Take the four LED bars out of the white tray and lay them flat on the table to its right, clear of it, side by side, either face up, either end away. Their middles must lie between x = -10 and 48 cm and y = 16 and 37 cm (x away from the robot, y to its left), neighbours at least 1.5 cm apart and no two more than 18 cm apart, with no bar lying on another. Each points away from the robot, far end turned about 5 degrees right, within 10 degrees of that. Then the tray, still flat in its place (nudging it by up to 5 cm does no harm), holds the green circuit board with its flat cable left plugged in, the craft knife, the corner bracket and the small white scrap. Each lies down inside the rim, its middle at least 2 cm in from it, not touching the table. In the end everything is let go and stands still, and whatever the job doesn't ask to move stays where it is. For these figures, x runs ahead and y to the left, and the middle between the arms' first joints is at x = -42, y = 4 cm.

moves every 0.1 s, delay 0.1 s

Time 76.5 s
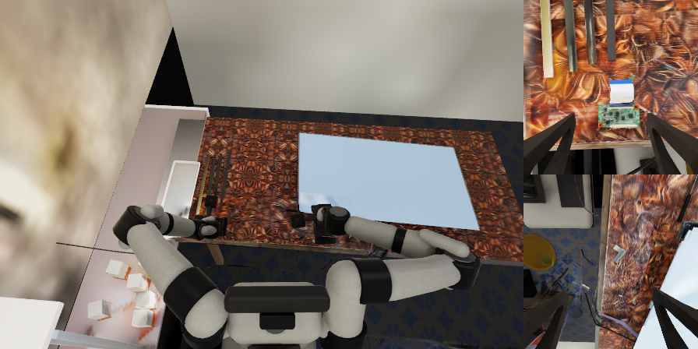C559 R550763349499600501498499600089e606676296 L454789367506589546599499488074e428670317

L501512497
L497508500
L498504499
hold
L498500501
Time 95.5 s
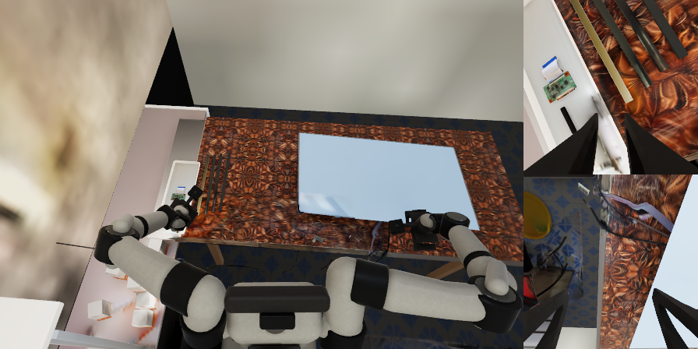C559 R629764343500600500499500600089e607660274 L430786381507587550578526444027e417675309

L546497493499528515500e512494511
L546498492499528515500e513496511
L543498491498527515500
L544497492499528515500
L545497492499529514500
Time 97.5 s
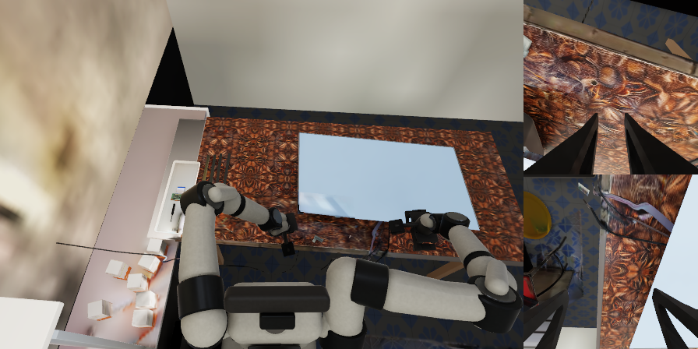C559 R629764343500600500499500600089e607660274 L521786360509597522402512486027e466667330

L547498493500531506500e529508502
L546498493500531506500e528512501
L541502492500527505500
L538505489499526505500
L530510492499519503500
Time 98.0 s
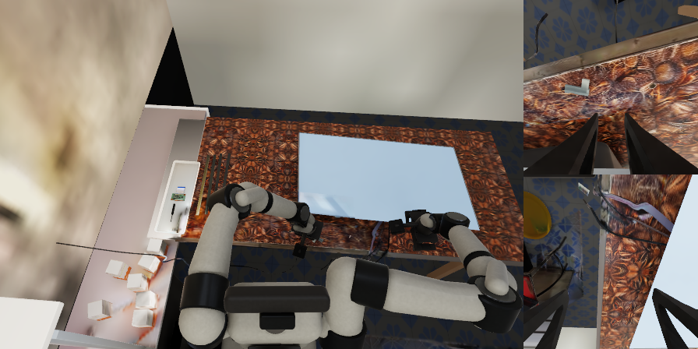C559 R629764343500600500499500600089e607660274 L542786356508598517408501539027e481671330

L523515495500512501500
L512517495499505500500
L504516498e498518504
L501508500e495511503
L500503500
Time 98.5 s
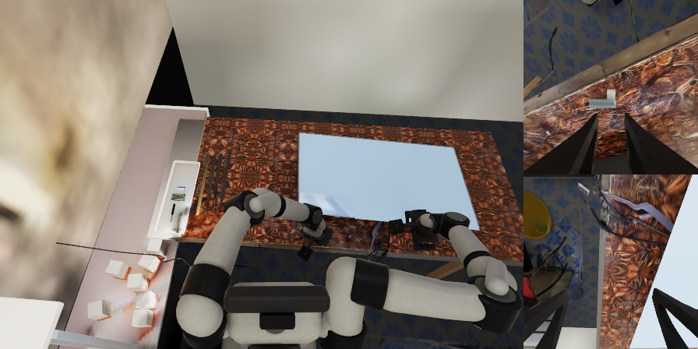C559 R629764343500600500499500600089e607660274 L551792353509599514416500553027e489679330

L498500504
L498500504
L498500504
L498500504
L498500504
L499500502
hold
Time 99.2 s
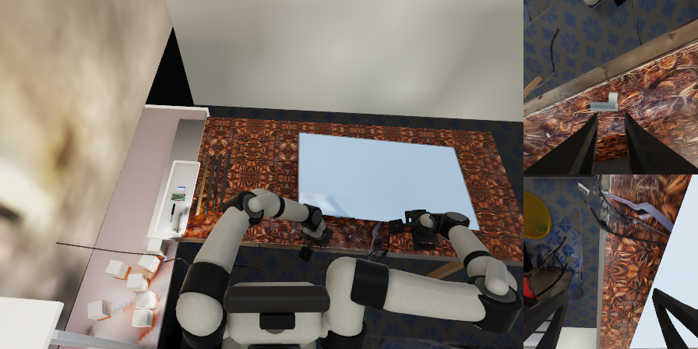C559 R629764343500600500499500600089e607660274 L550793353509599514415500553027e488680331

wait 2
L500506500500501500500
L499513500501503500500
L500515498500503500500
L504513492498502499500
L506509494
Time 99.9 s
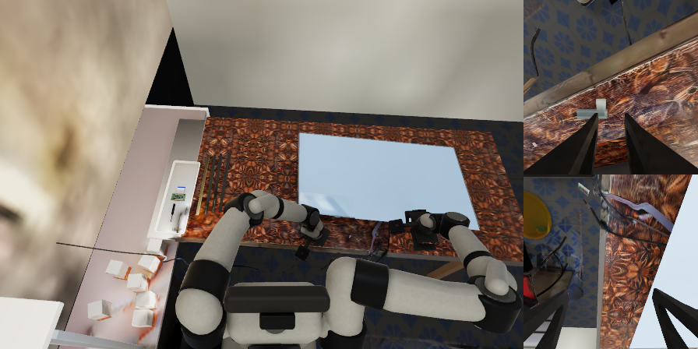C559 R629764343500600500499500600089e607660274 L548797355507598516416498554027e488683331

L505508495e495512502
L503507496e494511503
L501506495
L499505497
L499504499
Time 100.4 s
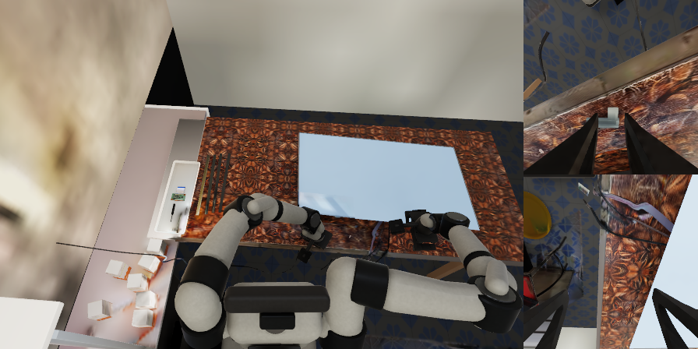C559 R629764343500600500499500600089e607660274 L551800354510599514416500555027e487687331

L500502500500501500473
L501501499500501500473
L501501498500501500486
L501501497500501499491
L501501498500501499491
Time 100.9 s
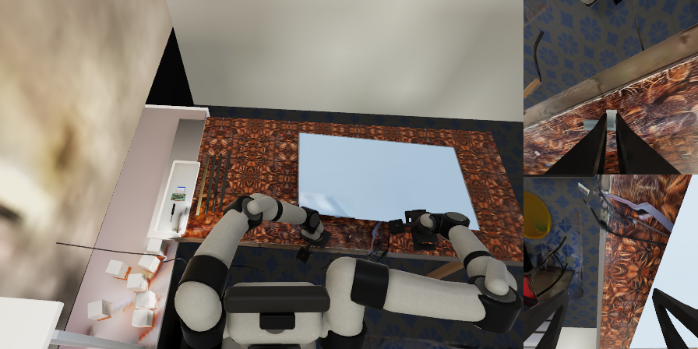C559 R629764343500600500499500600089e607660274 L550800354509598515416500555009e487688331

L501501497500501500491
L501501497
hold
hold
L499501499
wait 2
L499489499
L499477499
L490462505499494499491
L478455515500488500491
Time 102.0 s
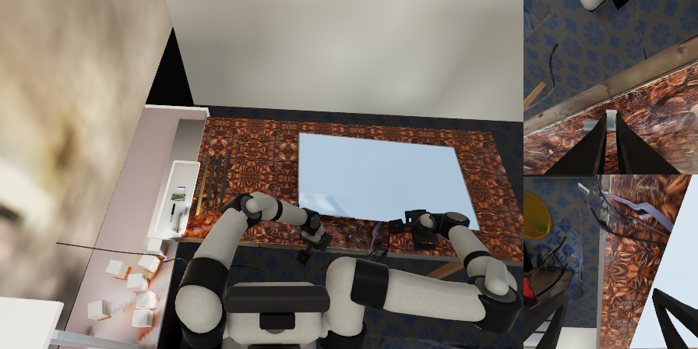C559 R629764343500600500499500600089e607660274 L550796350510599512417501556009e485684332

L455470523500480501491
L443486526499475501491
L436495525498472501491
L436497522498472501491e452492498
L440495522499473500491e454493495
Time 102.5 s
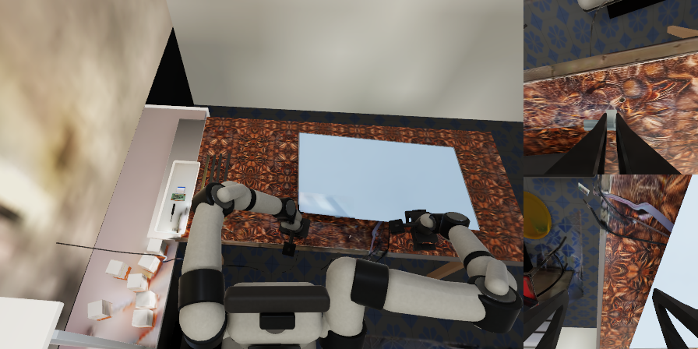C559 R629764343500600500499500600089e607660274 L526787357504599510403502523009e468672332

L439496522499472500491
L439496521499472501500
L439497520499472501500
L439496522500472501500
L500500500500500500500
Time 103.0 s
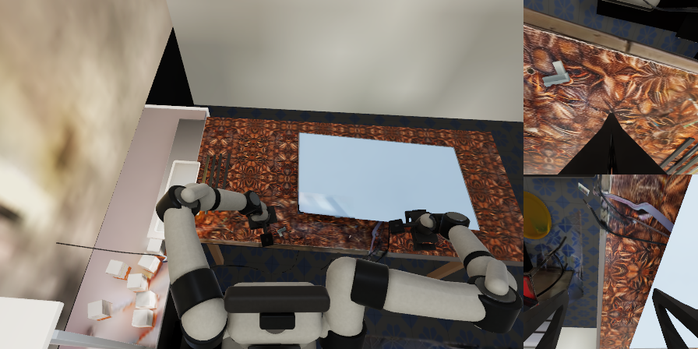C559 R629764343500600500499500600089e607660274 L496787365499600508403501475000e450670329

L500500500500500500500
L508496500
L491497507500495500500
L493498508
L500497505
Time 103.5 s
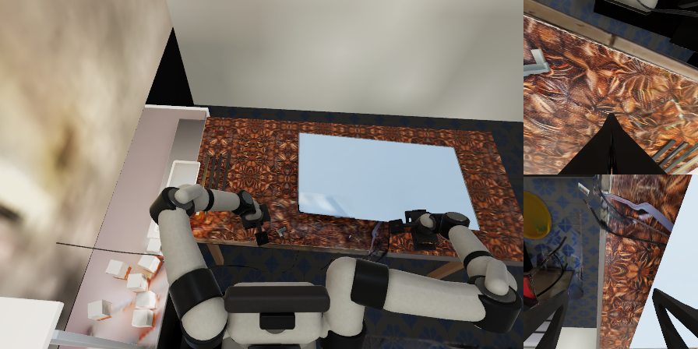C559 R629764343500600500499500600089e607660274 L492787366499600507404501471000e447670328

L502497504
L501497504
L513501503500497500540
L525504503499495499540
L541509500497494498540
L546513497496493499521
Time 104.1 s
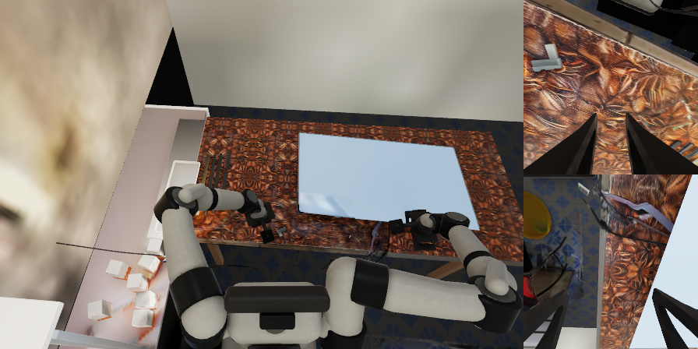C559 R629764343500600500499500600089e607660274 L498788367498600506406501467035e450672329

L542512498497494500508
L535509497497495499500
L523507499498496499500
L517505500499497500500
L508503500
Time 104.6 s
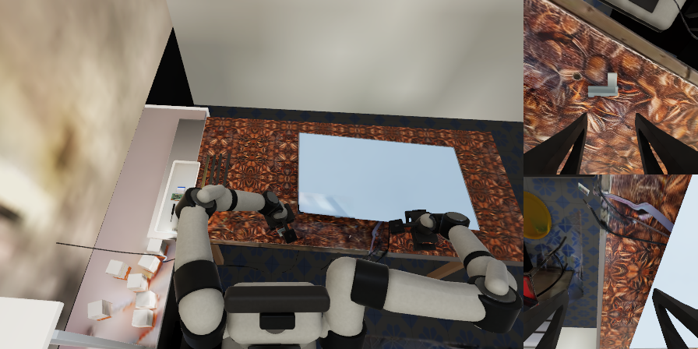C559 R629764343500600500499500600089e607660274 L515792366499600502409500459049e458680333

L504500500
hold
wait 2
L504505498499499500500
L506511495499500499500
L507513494
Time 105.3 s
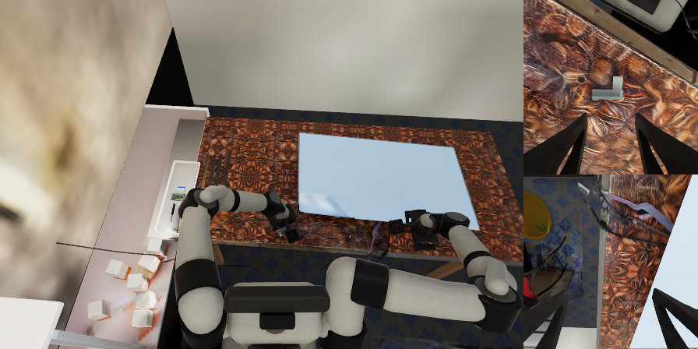C559 R629764343500600500499500600089e607660274 L516794366499600501409499458049e460682334

L506512495499500499500
L503510500
L502509501
L502506501
L502505501
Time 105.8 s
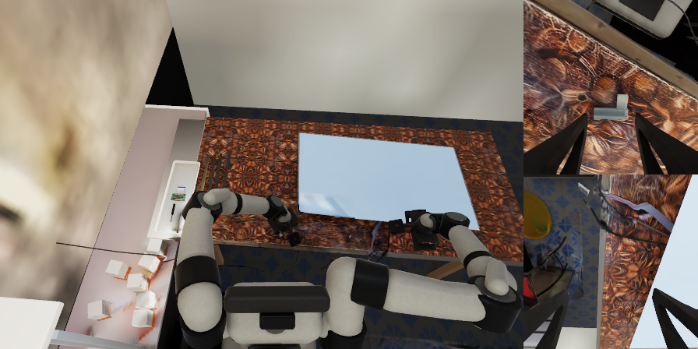C559 R629764343500600500499500600089e607660274 L518799364499600498410499457049e461686334

L501504501
L500504501
L501504501
L501504502
L501503501
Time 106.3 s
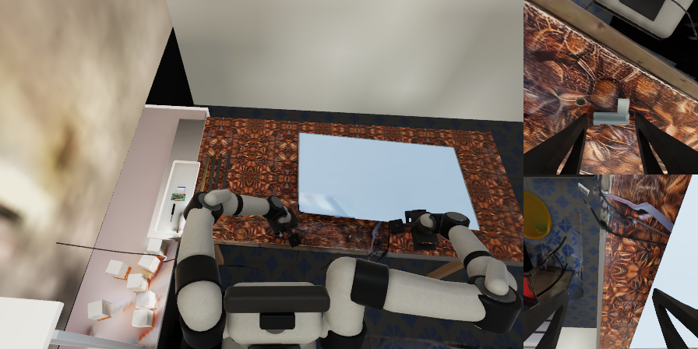C559 R629764343500600500499500600089e607660274 L518800364499600498410499457049e462688334

L501503501
L501502501501501499481
L501502501501501500481
L500501501500501500490
L500501500500501500495
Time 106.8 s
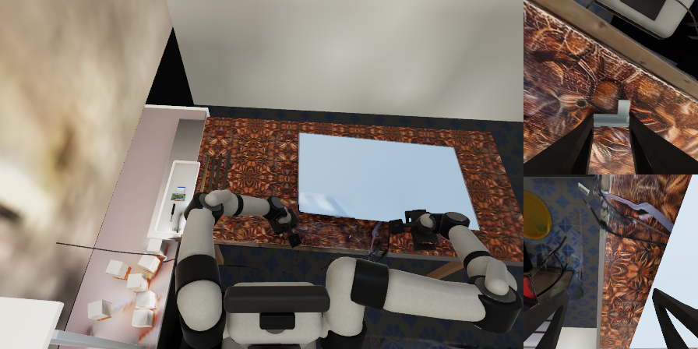C559 R629764343500600500499500600089e607660274 L519801364500600499410499457035e462688334

L499501500500501500495
L499501500500500500495
L500501500500500500505
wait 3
L498491500
L498481500
L491476502
L483474507
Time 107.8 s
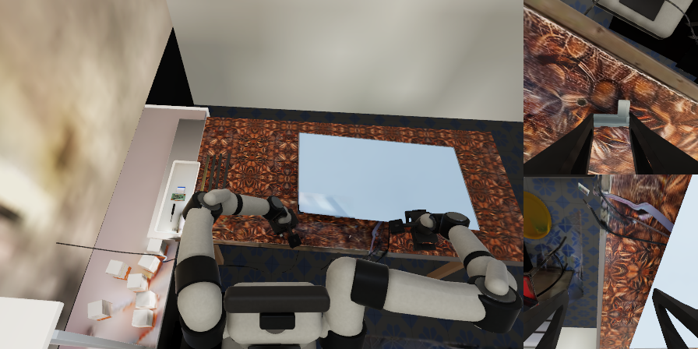C559 R629764343500600500499500600089e607660274 L518798363500600499409499458035e461686334

L486484506
L496492503
L502496499
L504497498
L504497498
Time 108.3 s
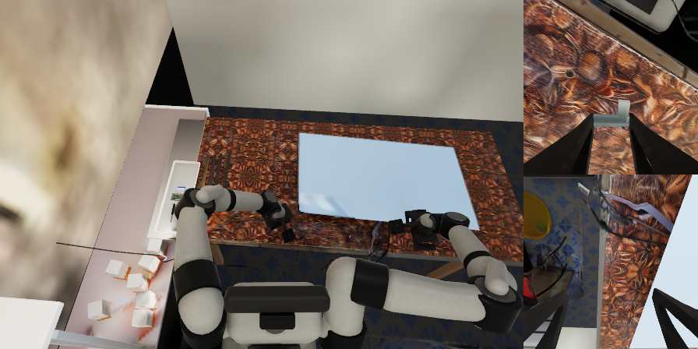C559 R629764343500600500499500600089e607660274 L513793366499600500410499457035e457681333

L503498498
L502498498
L501499499
hold
hold
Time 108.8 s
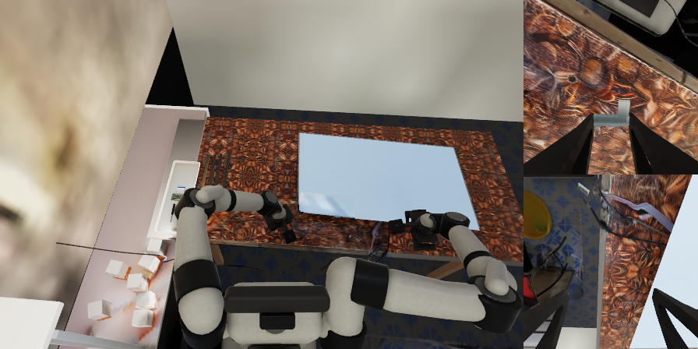C559 R629764343500600500499500600089e607660274 L514793365499600499409499458035e457681333

hold
L488499503500497501500
L476499506500493501500
L457499511501488502500
L445499516502484503500
L436499518503481503500
L435497518503481503500
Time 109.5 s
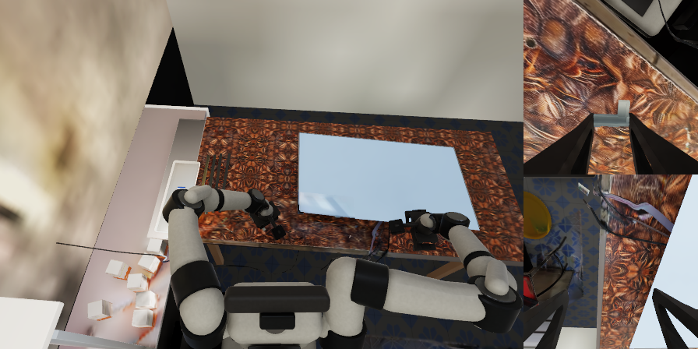C559 R629764343500600500499500600089e607660274 L498792368497600498418496443035e450678331

L434497517502481503500
L435497517503481503500
L433498518504481504500e472499487
L431498518504481504500e473501486
L431499518503480504500
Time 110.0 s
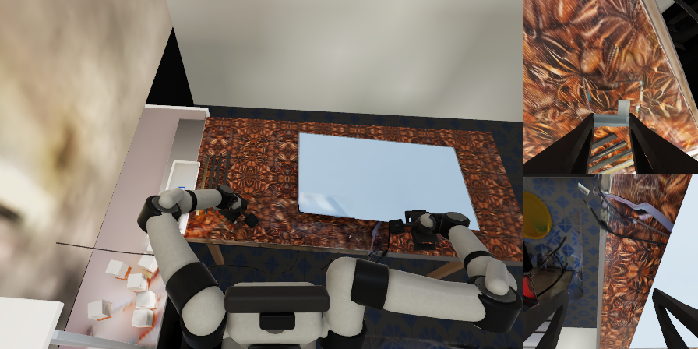C559 R629764343500600500499500600089e607660274 L468791375493600500439496421035e437675325

L431501513502480504500
L433500513502480504500
L433499514503481504500
L434500513503481504500
L435501510502482503500
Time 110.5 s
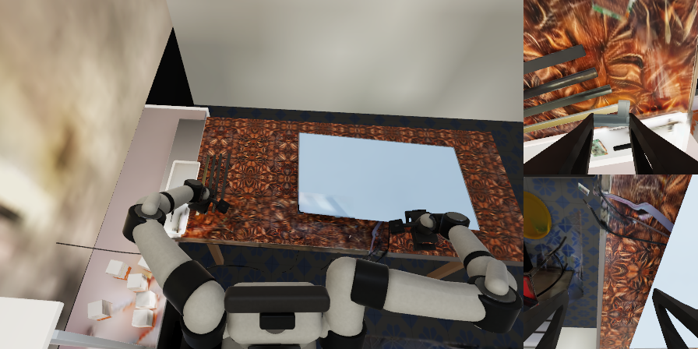C559 R629764343500600500499500600089e607660274 L436790384487599501468497405035e429677321

L445503507502485503500
L454504506502487502500
L470511503501491501500
L480516501500494501500
L491519499
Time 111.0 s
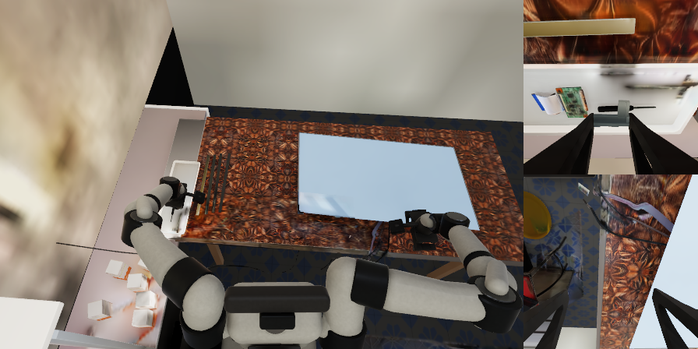C559 R629764343500600500499500600089e607660274 L412791388483598502492500400035e426682320

L499518499e499516502
L500514500e499512501
L497512497
L495510497
L495507499
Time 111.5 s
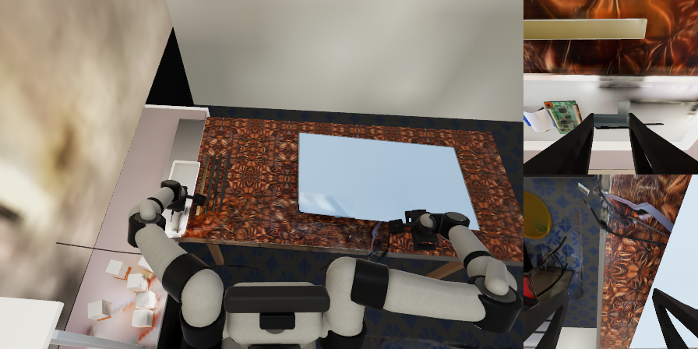C559 R629764343500600500499500600089e607660274 L411798388483599501493499400035e427688321

L499504500500501501514
L500502501501501501511
L498501501501500501507
L497501501
L497501500
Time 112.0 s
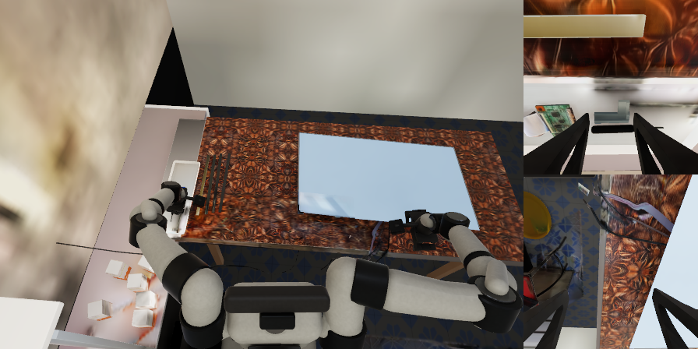C559 R629764343500600500499500600089e607660274 L412799387483599500493499400046e427689322

L498501500
L498500500
hold
L498500501
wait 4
L500488500
L500477500
L513465498501499498474
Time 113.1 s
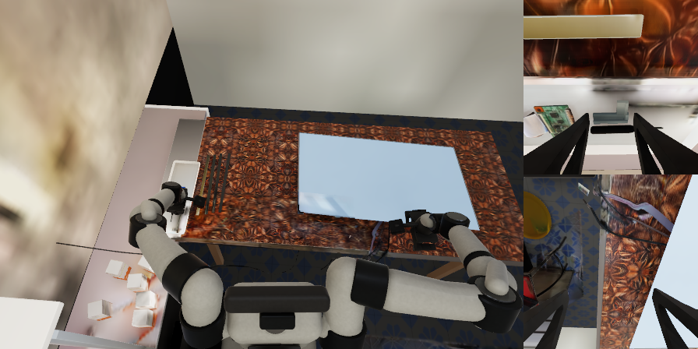C559 R629764343500600500499500600089e607660274 L412798387483598501492499400046e427687321

L521459496503496497474
L541472491504495494486
L552488488505494492500
L557497486505493491500
L559500483504493491500
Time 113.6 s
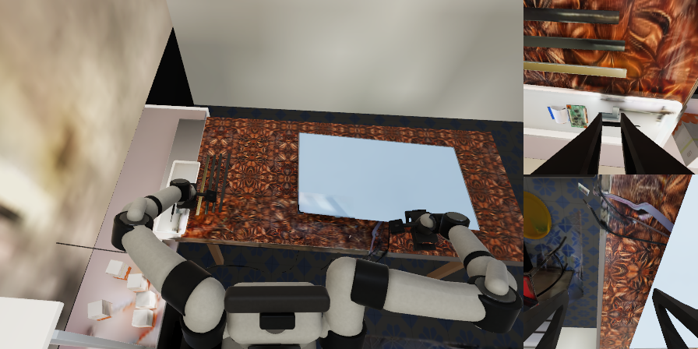C559 R629764343500600500499500600089e607660274 L433786383492599508502508400019e423676316

L558499485504494492500
L558499485504494492500
L559499486504493491500e497512502
L564500485503494490500e498518504
L562503480502494490500
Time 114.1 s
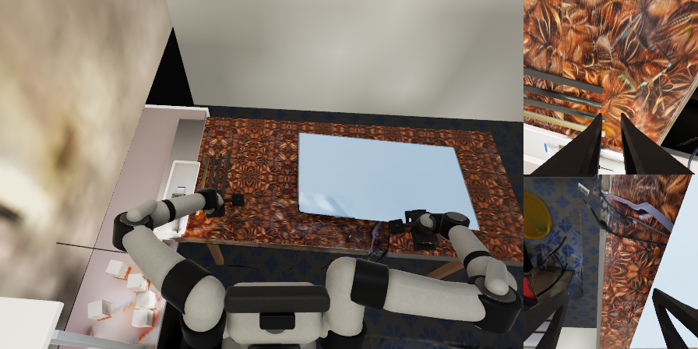C559 R629764343500600500499500600089e607660274 L460785378503599516514516402019e423678317

L558504480502494491500
L562503481502494490500
L565500483503494489500
L563501482502495489500
L563503480501495490500
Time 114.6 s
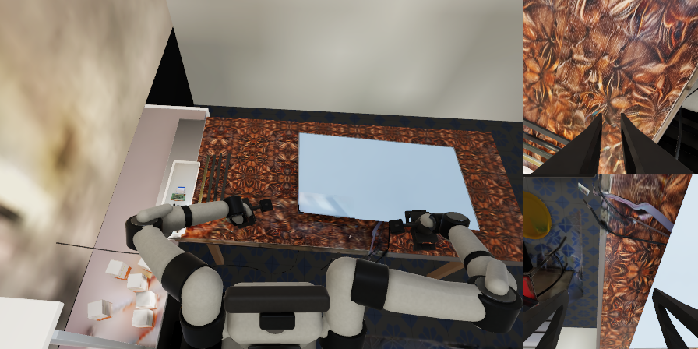C559 R629764343500600500499500600089e607660274 L489785371517596524528519406019e426691321

L559502482501495491500
L557501482501496490500e516546502
L547500485500496491500e514544498
L540502485500497493500
L535501487500497494500
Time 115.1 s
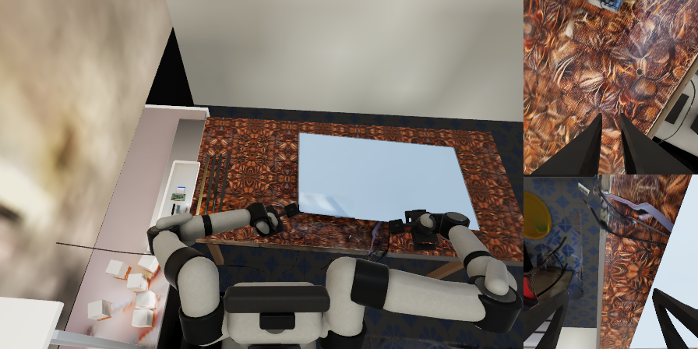C559 R629764343500600500499500600089e607660274 L514786365527591530539518410019e434710322

L535499489500497494500
L535501488500497493500
L538503483498498493500
L544500485500497492500
L550496488501496490500
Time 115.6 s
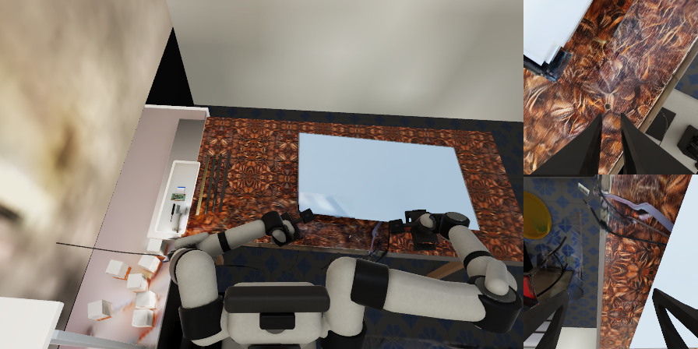C559 R629764343500600500499500600089e607660274 L531787360533588533546516412019e444733315

L559498482500496488500
L561498483500495489500e552534469
L562499483500494489500e553527468
L565498480499495487500
L565497482500496487500
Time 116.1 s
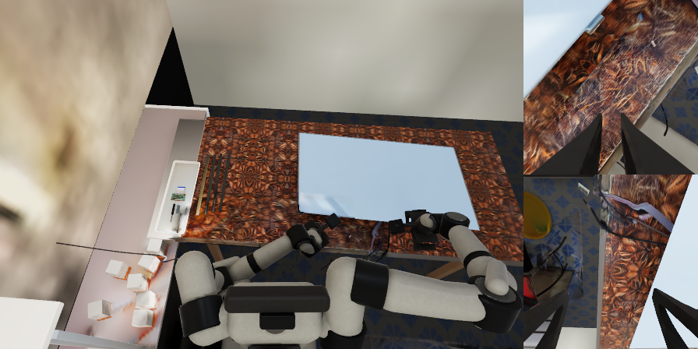C559 R629764343500600500499500600089e607660274 L558786354544581539556510418019e467749302

L562496486501495488500
L556500495501495489500
Re500500500 L532500499500497493500e523499492
L527502505500498494500e520496498
L522506513500499494500
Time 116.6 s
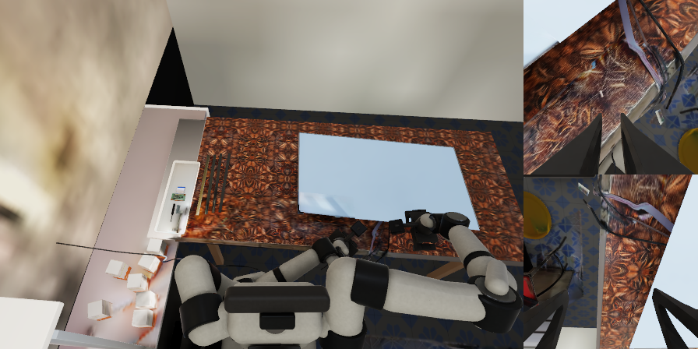C559 R629764343500600500499500600089e607660274 L582788350552573544562502422019e485751294

L517511516499500496500
L507508517
L505506514e509499496
L505499509e507501493
L504498501
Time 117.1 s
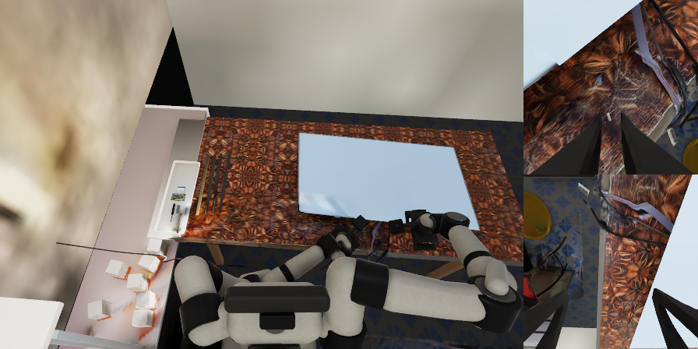C559 R629764343500600500499500600089e607660274 L586793357553572545563502423019e490749296

L505498496
L504498498
L503498498
L503499497
L503498499
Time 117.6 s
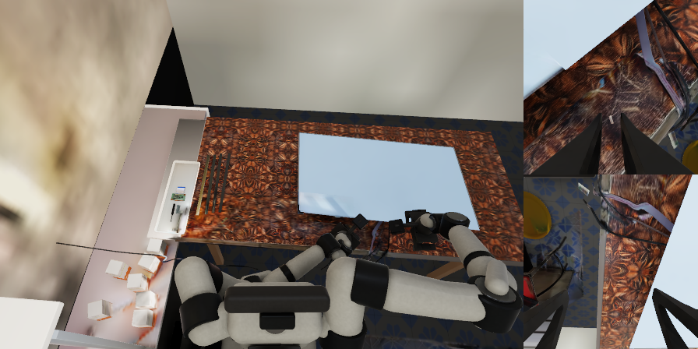C559 R629764343500600500499500600089e607660274 L587793358553572545563501423019e491749295

L502498499
hold
hold
hold
hold
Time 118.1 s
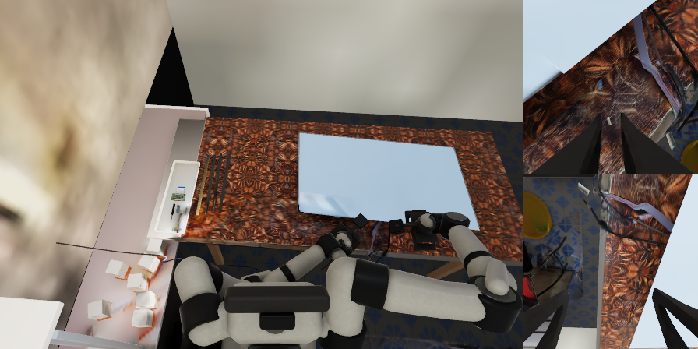C559 R629764343500600500499500600089e607660274 L587792357554571544563500422019e491749295

L500506501500502499500
L500511502500503499500
L497515502
L495514503501501502500
L497510503
L497509503e502501497
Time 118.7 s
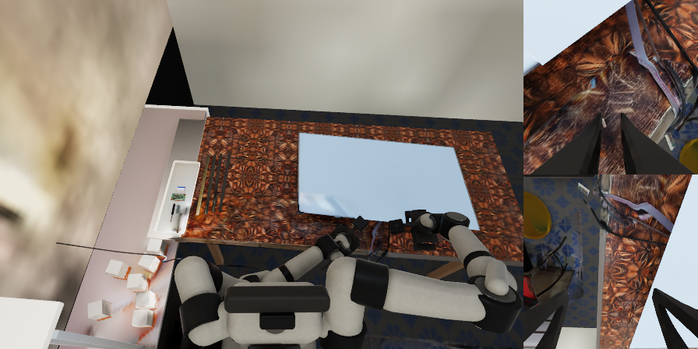C559 R629764343500600500499500600089e607660274 L589796356558570542560498420019e490749295

L497508503e502501497
L498507501
L499504500
L499502501
L499502501
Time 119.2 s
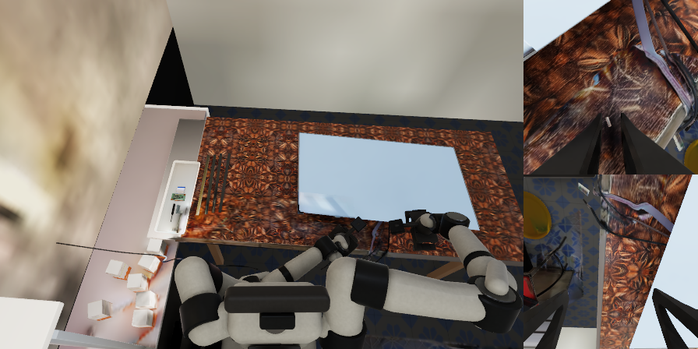C559 R629764343500600500499500600089e607660274 L588799357557570543560500420019e491749295

L499502501
L499501501
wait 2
L499502501
L498504501
L498504502
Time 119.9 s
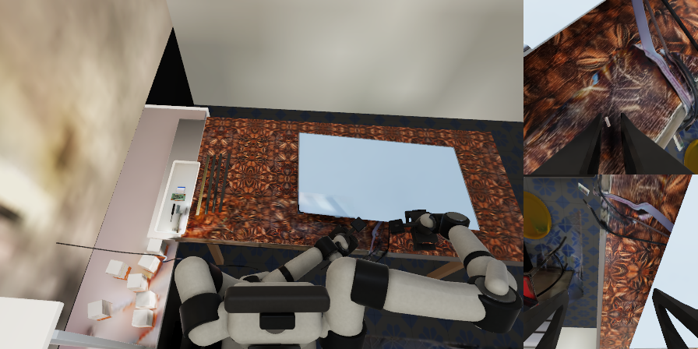C559 R629764343500600500499500600089e607660274 L588799357557570542560500420019e491749295

L499504502
L499504502
L498503501
L498503501500500501491
L498502501500500500491
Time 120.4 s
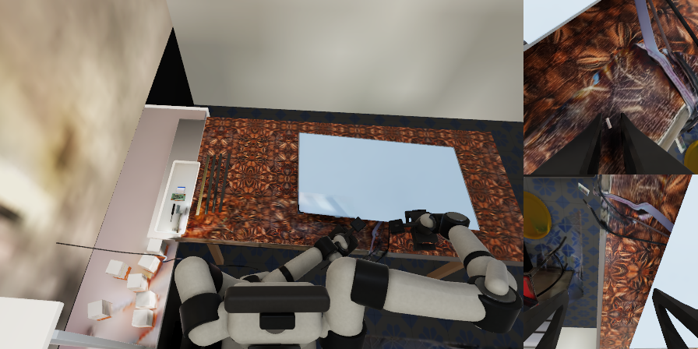C559 R629764343500600500499500600089e607660274 L588800358557570543560500420017e491749295

L498502500499500500494
hold
hold
hold
L499502500500500501495
L499502500500500501495
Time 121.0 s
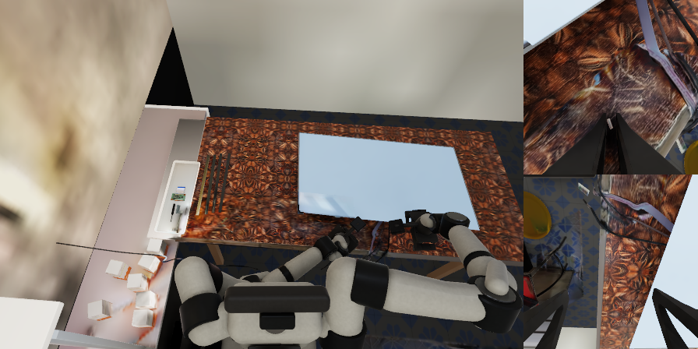C559 R629764343500600500499500600089e607660274 L588800358557570543560499420008e491749295

hold
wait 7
L499498500
L499496500
L499493500
L499491500
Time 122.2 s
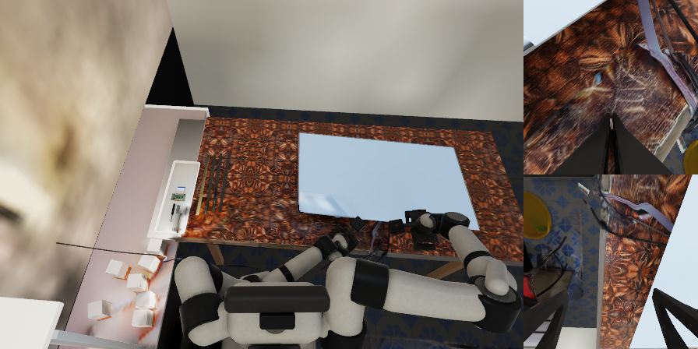C559 R629764343500600500499500600089e607660274 L587800358557571542560499420003e491749295

L501491501
L501493501
L501496501
L501496501
L501496501
L501496501
L501496501
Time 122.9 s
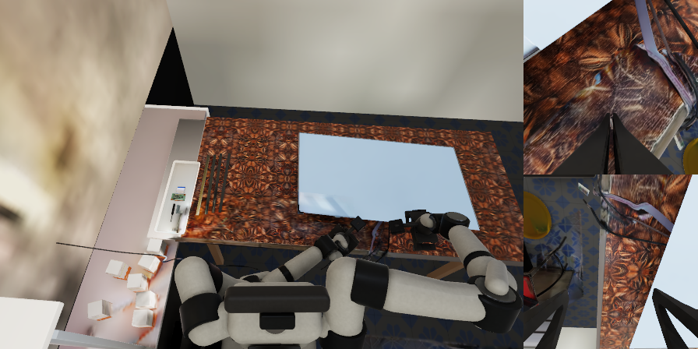C559 R629764343500600500499500600089e607660274 L587798358557571542560499420003e491749295

L500497501
hold
hold
hold
hold
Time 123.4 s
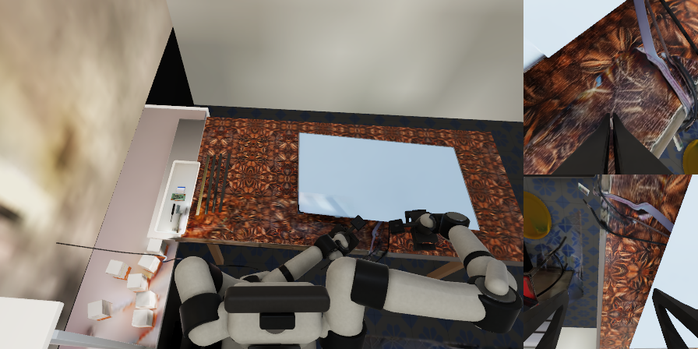C559 R629764343500600500499500600089e607660274 L587798358557571542560499420003e490750295

L491493500
L482485500
L466484502499498500500
L454487502497496501500
L443496502496494503500
L437502504496491504500
